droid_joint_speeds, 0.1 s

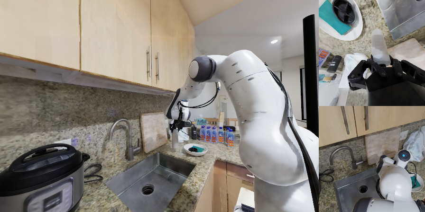R joints -18 19 -14 -116 22 167 -16, 616 -388 350, 46 -28 -85, 53 85 0, 56. Camera 39 401 590, 70 -71 1, -71 -70 -2

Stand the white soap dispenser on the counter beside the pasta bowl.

[-0.06, 0.07, 0.08, -0.01, 0.07, 0.09, -0.06, 0.83]
